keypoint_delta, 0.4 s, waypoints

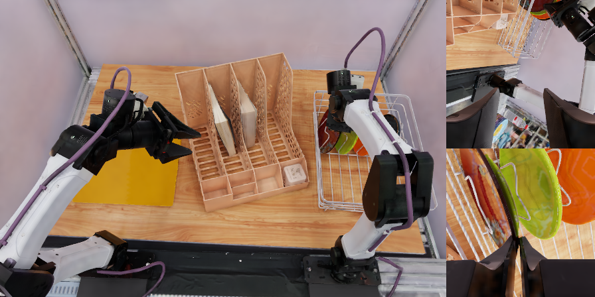R 339 805 560, 37 81 46, 90 -20 -38, 6. L -88 632 406, 68 57 46, 46 -82 33, 45. Camera 953, -1 85 52, 100 2 0

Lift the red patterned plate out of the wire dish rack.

R503510506481506505514500491 L500500500498504499502496501
